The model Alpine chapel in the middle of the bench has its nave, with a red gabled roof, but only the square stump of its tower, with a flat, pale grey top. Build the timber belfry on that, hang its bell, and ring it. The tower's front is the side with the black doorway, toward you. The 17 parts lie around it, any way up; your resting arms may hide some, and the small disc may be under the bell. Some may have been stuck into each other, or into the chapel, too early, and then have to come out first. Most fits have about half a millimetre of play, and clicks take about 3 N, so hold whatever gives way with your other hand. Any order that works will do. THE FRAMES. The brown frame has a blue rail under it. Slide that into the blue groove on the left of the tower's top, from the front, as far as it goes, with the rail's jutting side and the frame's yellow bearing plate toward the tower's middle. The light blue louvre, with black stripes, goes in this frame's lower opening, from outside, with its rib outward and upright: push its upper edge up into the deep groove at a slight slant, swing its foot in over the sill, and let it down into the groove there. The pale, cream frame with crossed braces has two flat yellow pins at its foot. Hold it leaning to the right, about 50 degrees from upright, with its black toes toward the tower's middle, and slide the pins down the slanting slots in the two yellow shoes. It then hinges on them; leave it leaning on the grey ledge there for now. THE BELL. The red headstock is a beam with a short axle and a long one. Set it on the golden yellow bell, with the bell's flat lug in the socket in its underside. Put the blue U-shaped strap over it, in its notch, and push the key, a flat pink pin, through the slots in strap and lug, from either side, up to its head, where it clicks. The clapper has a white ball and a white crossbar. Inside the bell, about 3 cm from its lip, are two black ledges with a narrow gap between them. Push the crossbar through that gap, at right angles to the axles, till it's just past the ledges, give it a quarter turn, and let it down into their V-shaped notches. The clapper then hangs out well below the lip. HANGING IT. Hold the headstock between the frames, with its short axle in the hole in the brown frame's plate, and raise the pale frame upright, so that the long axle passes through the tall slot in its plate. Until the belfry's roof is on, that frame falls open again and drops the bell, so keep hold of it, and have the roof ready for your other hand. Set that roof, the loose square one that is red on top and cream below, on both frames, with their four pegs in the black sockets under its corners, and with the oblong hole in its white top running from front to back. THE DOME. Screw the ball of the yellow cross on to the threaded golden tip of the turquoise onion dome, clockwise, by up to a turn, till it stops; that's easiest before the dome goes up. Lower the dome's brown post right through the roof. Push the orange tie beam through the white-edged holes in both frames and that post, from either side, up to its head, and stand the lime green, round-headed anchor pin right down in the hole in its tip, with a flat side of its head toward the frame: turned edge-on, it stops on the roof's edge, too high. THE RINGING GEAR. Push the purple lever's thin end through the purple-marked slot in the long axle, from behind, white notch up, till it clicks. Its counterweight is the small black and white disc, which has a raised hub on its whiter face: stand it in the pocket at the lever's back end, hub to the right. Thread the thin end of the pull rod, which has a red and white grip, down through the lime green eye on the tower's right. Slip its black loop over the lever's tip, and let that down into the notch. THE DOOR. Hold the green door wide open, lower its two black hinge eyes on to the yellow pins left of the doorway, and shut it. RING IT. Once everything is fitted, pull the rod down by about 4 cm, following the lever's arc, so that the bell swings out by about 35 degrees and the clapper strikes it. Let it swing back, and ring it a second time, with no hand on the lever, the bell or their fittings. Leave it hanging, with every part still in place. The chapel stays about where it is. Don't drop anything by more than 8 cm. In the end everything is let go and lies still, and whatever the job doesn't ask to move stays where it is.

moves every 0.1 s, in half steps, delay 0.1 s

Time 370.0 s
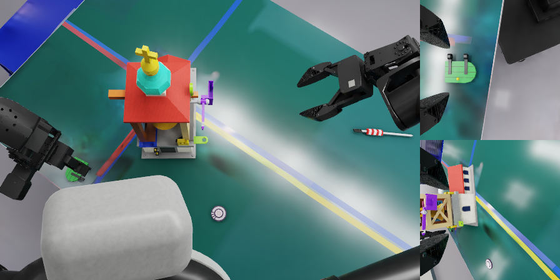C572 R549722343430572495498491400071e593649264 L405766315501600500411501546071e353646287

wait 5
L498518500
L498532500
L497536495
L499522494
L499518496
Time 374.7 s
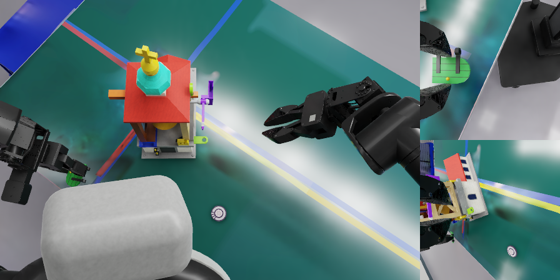C572 R523719322434575507470481407021e599646246 L409765309521597490404522516043e347649278

R432504467493514497500 L514486489491480485490
R431506469493514497500 L510486490493478487490
R429508469493514497500 L510486490493478487490
R431510471493512497500 L513488485491480487490
R431512471493512497500 L513488485491480487490
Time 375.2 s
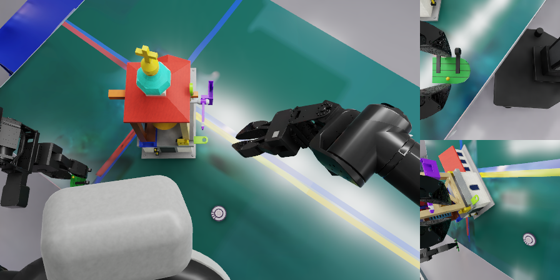C572 R506721316437576512456477413021e598645251 L412762306534593487406534497043e343650271

R431514473493514497500 L513488485491478487490
R431516471493512497500 L513488483491478485490
R431516471493512497500 L515488483491480485490
R429516471491514498500 L513488481491480487490
R431518471492514500500e477518549 L515488483491480487490
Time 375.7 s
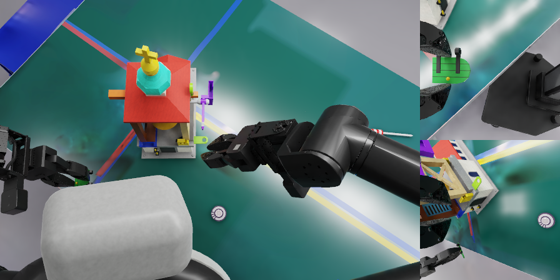C572 R491724312440579517444474421021e594645261 L415759302546588488412543479043e340652264

R431518471491514498500e475524550 L515490483491478487490
R429518469491514498500 L515490483491478485490
R427516470494512499500 L514488481491480485490
R431518469492512500500 L513488483491480487490
R430520467491514498500 L515488485491478487490
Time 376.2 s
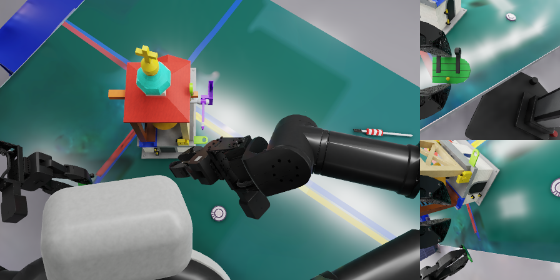C572 R474728307444580521433471432021e586650274 L419756298558581491423550460043e338654255

R431520469491514498500 L517488484491478485490
R431528471491510498500 L517488484491480485490
R434536479492510500500 L517490484489480488490
R438540484494510499500 L517490484489480488490
R465526487496506499500 L521486483489476484490
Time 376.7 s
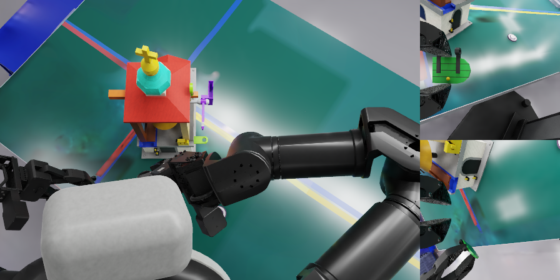C572 R456735303449583523424469443021e575657287 L424753295569572497441555441043e336657245

R486510491 L525484485488470480490
L530486486488468480490
L532488487486470480490
L534490495486470480490
L533494503486470480490
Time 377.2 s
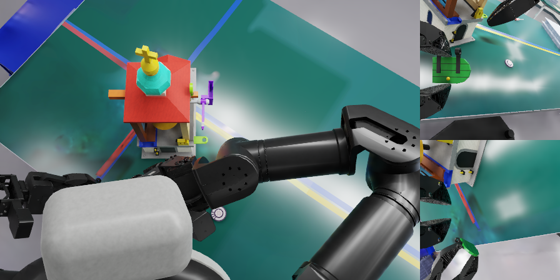C572 R455736302449583523424469443021e571659289 L430749294579560510467555424043e336658239

L532498508486470480490
L533502512486472480490
L531504512486472480490
L529506513484472481490
L529508513484472481490
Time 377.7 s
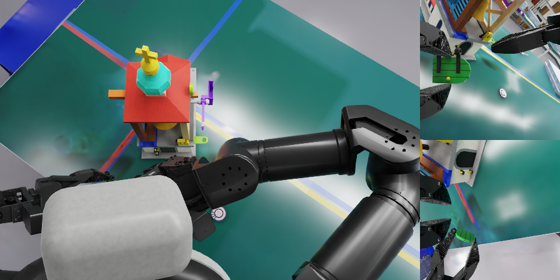C572 R455736302449583523424468443021e571659289 L439748299584545529505548412043e337658248

L529508513486474482490
L529510511484474483490
L529510511484474483490
L528508507487476484490
L524506507489480486490
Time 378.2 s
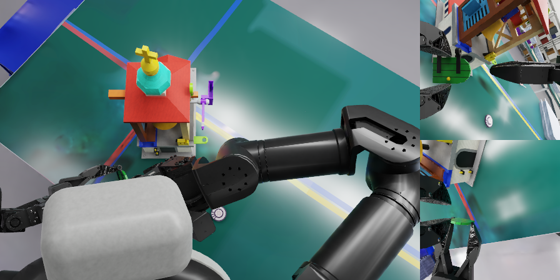C572 R455736302449583523424468443021e571659289 L444749304581537545532536412043e340659262

L522504508491484487490e522518547
L513504505494492493490
L513502502495494495490
L510502508497492495490
L514500507496492493490
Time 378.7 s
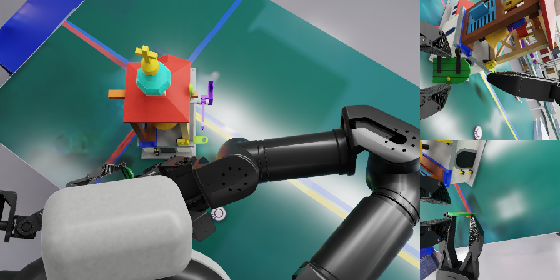C572 R455736302449583523424468443021e571659289 L447750306579534551543528415043e344663270

L512500508494492493490
L512500508494490493490
L512500508497490495490
L509500502
L506500501
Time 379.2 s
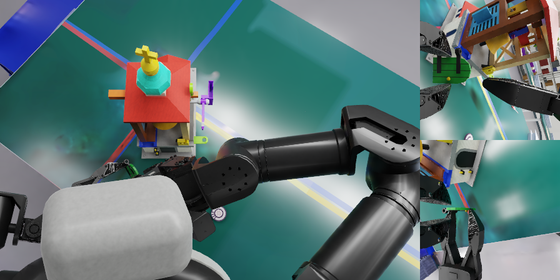C572 R455736302449583523424468443021e571659289 L449750307576532556551523417043e346665273

hold
hold
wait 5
R494512511
R490522520
R490524520
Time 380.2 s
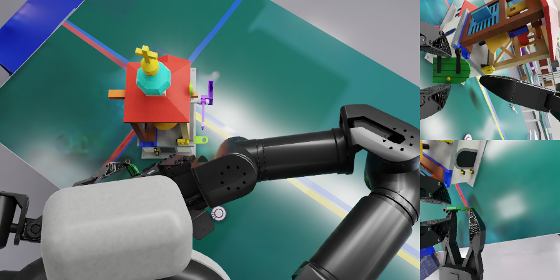C572 R454737305449583523424468443021e570660290 L450750307576532556551523417043e347666274

R494518511
R493516506
R492516502
R492516502500500498500
R494512501
